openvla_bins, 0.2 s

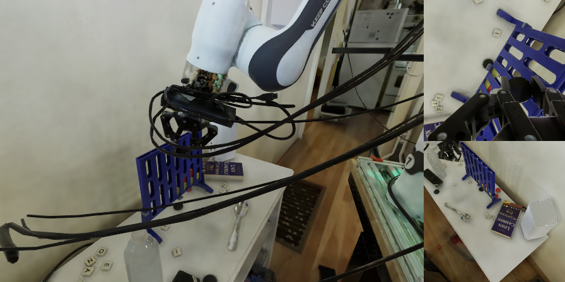R -75 24 546, -30 81 50, -95 -28 -13, 31. Camera 503, 1 -91 -42

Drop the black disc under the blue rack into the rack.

126 107 131 158 93 113 0
